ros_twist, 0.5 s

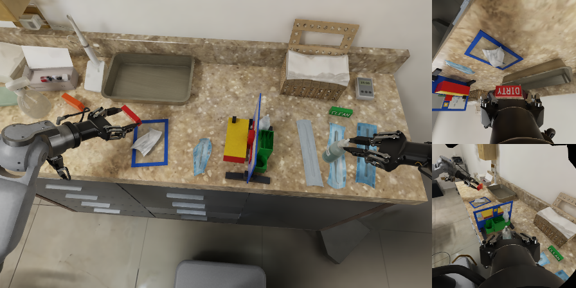R 480 -273 236, 41 67 -62, 88 -47 7, 21. L 579 320 130, 66 -54 -52, 63 77 0, 72. Camera 176 24 821, 43 3 -90, 8 -100 0

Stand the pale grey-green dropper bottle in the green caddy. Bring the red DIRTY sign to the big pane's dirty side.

right_twist: {linear: {x: -0.004, y: 0.102, z: -0.007}, angular: {x: 0.00, y: -0.01, z: 0.25}}
right_gripper: {position: 0.000}
left_twist: {linear: {x: -0.009, y: -0.099, z: 0.024}, angular: {x: -0.01, y: 0.00, z: -0.31}}
left_gripper: {position: 0.031}
